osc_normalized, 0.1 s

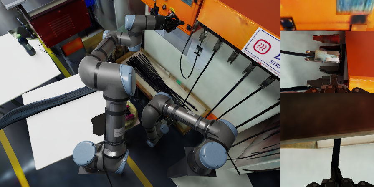R 472 -324 -395, 50 -84 -23, 87 49 9, 6. L 682 -186 522, 18 -97 -14, 3 -13 99, 0. Camera -137 39 1172, 48 1 -88, 2 -100 0

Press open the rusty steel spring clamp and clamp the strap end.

[0.000, 0.000, 0.000, 0.000, 0.000, 0.000, 1.00, 0.000, 0.000, 0.000, 0.000, 0.000, 0.000, 1.00]
